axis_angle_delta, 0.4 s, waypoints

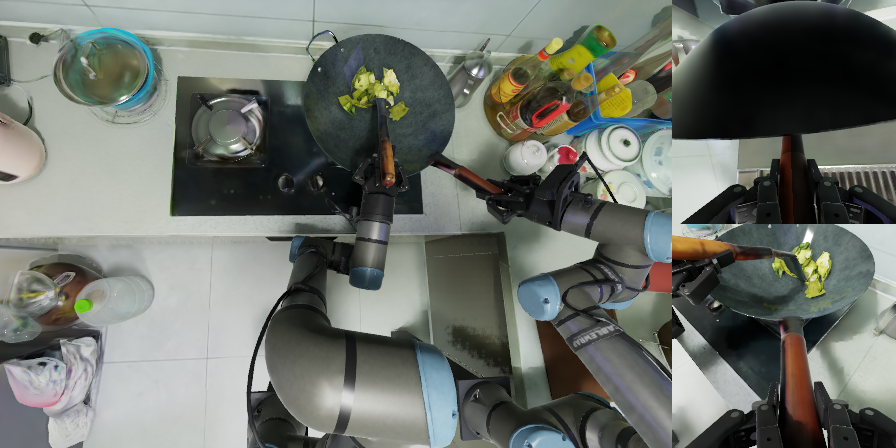R 596 -211 219, 48 46 -74, 69 -73 -1, 37. L 687 37 228, 99 -16 5, 15 98 13, 29. Camera 421 221 848, 14 -10 -98, -2 -99 10

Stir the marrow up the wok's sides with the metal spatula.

right gripper: 0.0
left position: 2.4 -0.1 0.1; rotation: -0.01 -1.00 0.00 2.6; gripper: 0.0
